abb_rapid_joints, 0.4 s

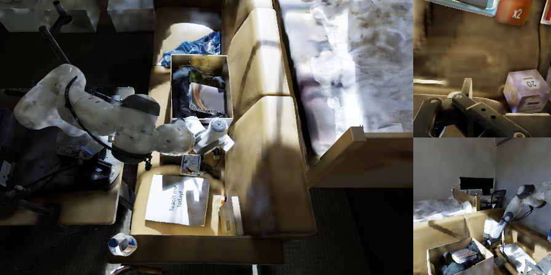R joints -32 76 30 -98 -60 154 30, 557 64 -233, -4 15 -99, -12 98 16, 88. Camera 508 -536 1063, 1 46 -89, 100 -2 0
MoveAbsJ [-32.1,76.3,29.8,-98.4,-60.1,154.4,30.2], vmax, fine, tool0;
g_MoveTo 87.8;

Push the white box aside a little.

MoveAbsJ [-33.1,78.1,31.4,-96.9,-62.1,154.3,32.4], vmax, fine, tool0;
g_MoveTo 87.7;
